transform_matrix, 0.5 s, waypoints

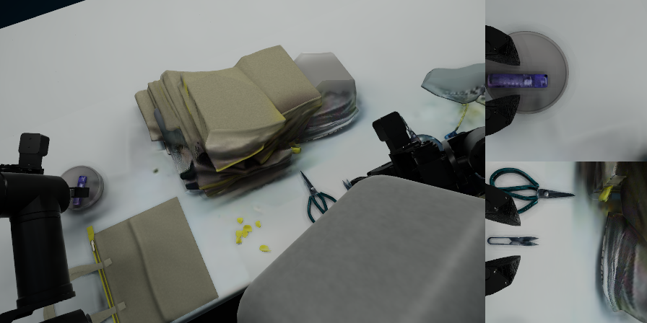R 222 -324 104, 26 0 -97, 0 -100 0, 42. L 544 386 45, 23 -12 -97, -48 -88 0, 41. Camera 158 59 860, 31 -15 -94, -44 -90 0
right matrix: 0.965 0.001 0.261 0.222 0.001 -1.000 0.001 -0.324 0.261 0.000 -0.965 0.104; gripper: 0.042
left matrix: 0.845 -0.482 0.230 0.544 -0.467 -0.876 -0.121 0.386 0.260 -0.005 -0.966 0.045; gripper: 0.041

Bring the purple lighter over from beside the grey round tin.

right matrix: 0.965 0.000 0.262 0.224 0.000 -1.000 0.000 -0.325 0.262 0.000 -0.965 0.105
left matrix: 0.846 -0.482 0.228 0.544 -0.467 -0.876 -0.120 0.386 0.258 -0.005 -0.966 0.045; gripper: 0.007
